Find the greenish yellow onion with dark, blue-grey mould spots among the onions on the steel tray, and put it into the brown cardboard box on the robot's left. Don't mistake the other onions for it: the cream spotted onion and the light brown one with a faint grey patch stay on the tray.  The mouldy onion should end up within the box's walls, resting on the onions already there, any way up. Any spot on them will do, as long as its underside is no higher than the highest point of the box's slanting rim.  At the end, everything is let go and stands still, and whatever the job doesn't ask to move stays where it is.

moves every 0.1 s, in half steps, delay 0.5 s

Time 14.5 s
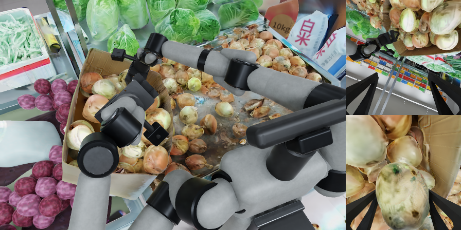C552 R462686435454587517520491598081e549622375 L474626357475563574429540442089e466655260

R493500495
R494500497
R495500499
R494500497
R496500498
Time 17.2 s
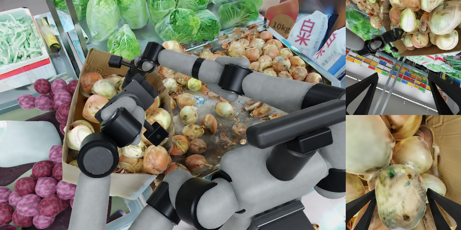C552 R459692433452586515518492598089e545625373 L474626357475563574429540442089e466655260

R526458494
R542422496
R556404497
R564402495
R565404497
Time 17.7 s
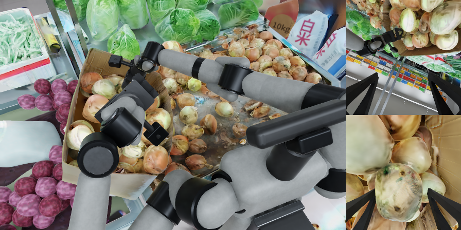C552 R460691432452587514518494598089e549623375 L474626357475563574429540442089e466655260

R538444498
R513482502e513500506
R498502497e499510503
R499508494
R497504495
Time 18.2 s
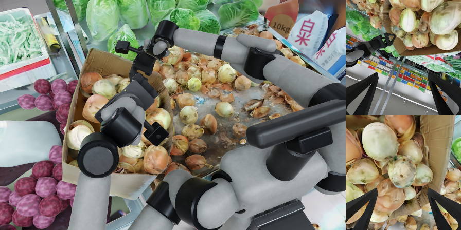C552 R471669429452586515518493598089e563616381 L474626357475563574429540442089e466655260

R497504495
R497504495
R498504497
hold
hold
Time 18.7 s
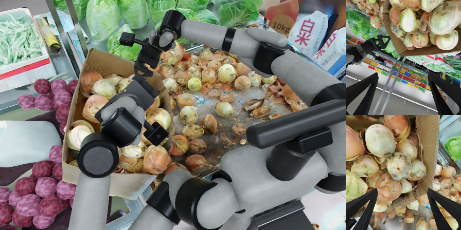C552 R473666430452586517518491598089e568614383 L474626357475563574429540442089e466655260

hold
hold
hold
hold
hold
hold
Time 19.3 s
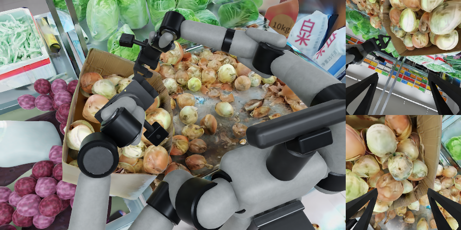C552 R473666429452586516518492598089e567614383 L474626357475563574429540442089e466655260

hold
hold
hold
hold
hold
